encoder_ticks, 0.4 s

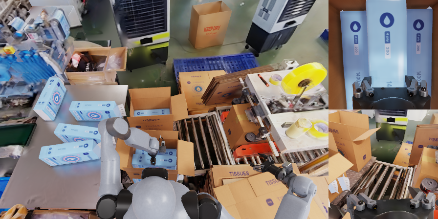R joints -123 37 108 93 38 -23 -78, 302 -568 513, 71 39 -58, 50 -87 3, 90. L joints 131 84 -59 -102 -88 31 8, 377 60 225, 1 0 -100, -100 4 -1, 73. Camera -114 -41 1619, 57 2 -82, 2 -100 -1
646,2473,3282,3110,2485,1786,1155,90,3537,3000,1372,883,1049,2396,2137,73

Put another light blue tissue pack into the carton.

646,2473,3282,3110,2485,1786,1155,90,3640,3007,1377,950,1080,2387,2110,33
